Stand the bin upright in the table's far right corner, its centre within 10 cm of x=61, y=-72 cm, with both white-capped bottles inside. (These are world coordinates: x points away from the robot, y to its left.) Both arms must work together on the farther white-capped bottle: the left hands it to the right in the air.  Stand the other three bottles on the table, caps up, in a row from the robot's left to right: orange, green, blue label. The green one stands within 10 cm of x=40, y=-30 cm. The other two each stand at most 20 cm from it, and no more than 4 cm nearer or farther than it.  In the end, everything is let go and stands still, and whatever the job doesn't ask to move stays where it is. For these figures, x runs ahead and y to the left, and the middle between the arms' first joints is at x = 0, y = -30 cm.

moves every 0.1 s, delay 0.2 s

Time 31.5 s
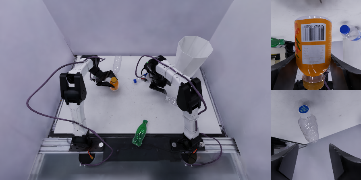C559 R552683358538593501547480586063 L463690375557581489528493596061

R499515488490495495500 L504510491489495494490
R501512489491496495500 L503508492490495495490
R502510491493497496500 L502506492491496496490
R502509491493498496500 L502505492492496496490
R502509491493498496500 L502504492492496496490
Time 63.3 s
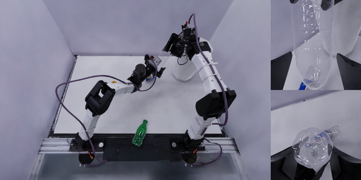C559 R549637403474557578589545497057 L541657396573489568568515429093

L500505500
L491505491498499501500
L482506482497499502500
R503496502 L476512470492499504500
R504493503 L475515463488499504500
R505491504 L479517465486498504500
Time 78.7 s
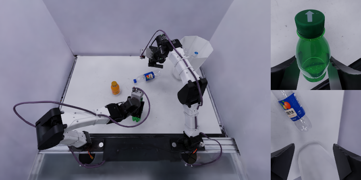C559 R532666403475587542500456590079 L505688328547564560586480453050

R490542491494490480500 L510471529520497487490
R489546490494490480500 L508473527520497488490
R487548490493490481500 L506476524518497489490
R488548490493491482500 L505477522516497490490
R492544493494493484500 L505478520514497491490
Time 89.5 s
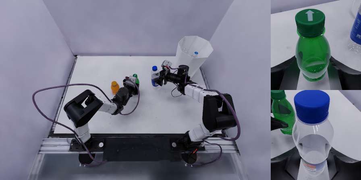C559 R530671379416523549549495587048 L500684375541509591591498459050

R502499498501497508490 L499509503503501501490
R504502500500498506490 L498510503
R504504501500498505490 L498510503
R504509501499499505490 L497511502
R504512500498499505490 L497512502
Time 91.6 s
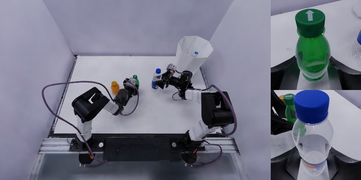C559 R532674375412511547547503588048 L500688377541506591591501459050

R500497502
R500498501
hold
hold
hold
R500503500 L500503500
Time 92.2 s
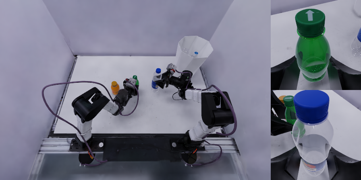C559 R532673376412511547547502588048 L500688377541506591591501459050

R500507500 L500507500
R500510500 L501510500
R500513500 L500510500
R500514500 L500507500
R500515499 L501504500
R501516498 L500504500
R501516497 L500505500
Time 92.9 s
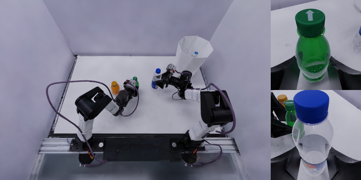C559 R532675377412510547547502588048 L500693377541508591591501459050

R501515496 L500502500
R501513495
R501511494
R501511494
R501511495
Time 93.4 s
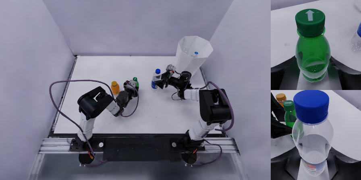C559 R532676377412510547547501588048 L500694377541506591591501459050

R500507498
R500503499
R500502499
hold
hold
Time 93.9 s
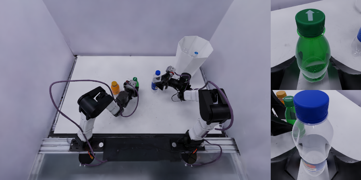C559 R532678376412510547547501588048 L500694377541506591591501459050

R500501500499500500540 L500501499499500500540
R500501500499500500540 L500501499499500500540
R500501500499500500540 L500501500499500500540
R500501500499500500510 L500501500500500500509
R500501500499500500505
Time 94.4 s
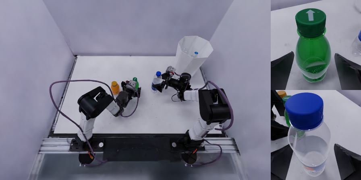C559 R532678376412510547547502588087 L500694377541506591591501459089

hold
hold
hold
hold
R510497496 L496498490
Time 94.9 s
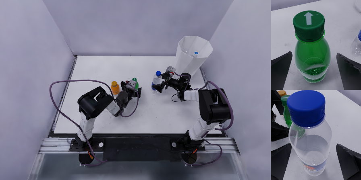C559 R532679376412511547547502588092 L500694377541506591591501458093

R521495492 L492495479
R531489485 L487489468
R533482480 L487476467502500498500
R527474478504497500500 L492463470505500495500
R515476482505496500500 L497464482506499494500
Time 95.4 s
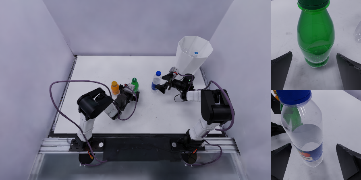C559 R540680375414513549550506586092 L495699370542513590591503458093

R516474478503495500500 L492466479504498496500
R521471474501496500500 L487467472502498497500
R518474477501496500500 L488472475
R509478484502496500500 L494478486502498498500
R497489490502495500500 L499493497
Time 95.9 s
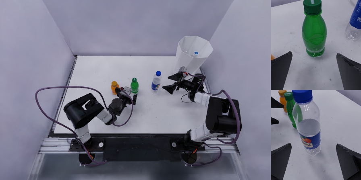C559 R552671369414511551551504586092 L491686358543506590590501457093

R494494495501496500500 L499507498497498502500
R494492497502496500500 L500506498498499502500
R495492498502497500500 L500504498
R496491499503497500500 L501502498
R497491500503498500500
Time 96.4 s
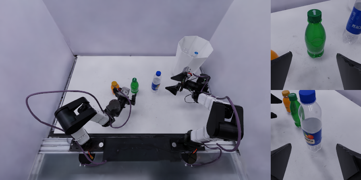C559 R552670366413511548549505587092 L490684358542505591591501458093

R497492500503499500500
R498494500
R499495500 L500497501
R500497500 L500497501
R500498501 L501497500
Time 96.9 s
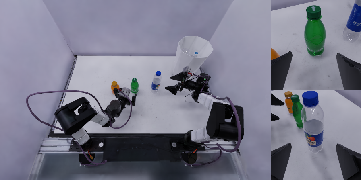C559 R551668366412510547548503588092 L490685357542507591591502458093

L501497500
L501497500
L501497501
L500497501
L500497500
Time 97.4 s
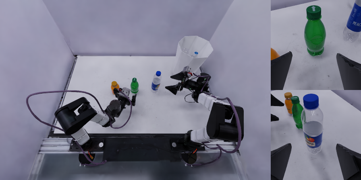C559 R551667366412509547548501588092 L490685357542507591591501458093

R500502500 L500497501
L500497501
L500497501
L500498501
L500498501
L500497500
L500498500
L500498500
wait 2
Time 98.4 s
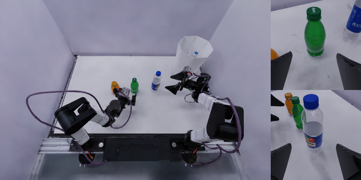C559 R551667366412509547548502588092 L490684358542506591591501458093

done
